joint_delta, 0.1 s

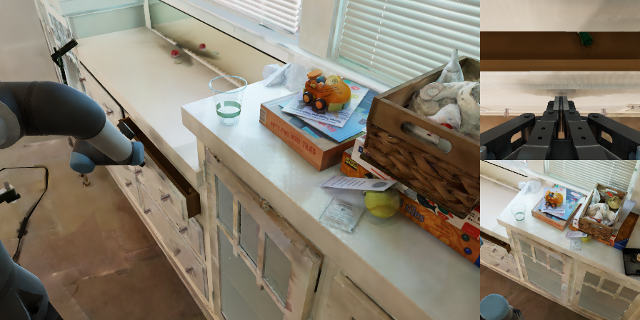R joints -138 7 43 -162 -117 50, 610 579 35, 54 -13 -83, -22 -97 1, 1. Camera 23 -450 908, 59 53 -61, 66 -75 0

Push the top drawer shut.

R482540423501482473499
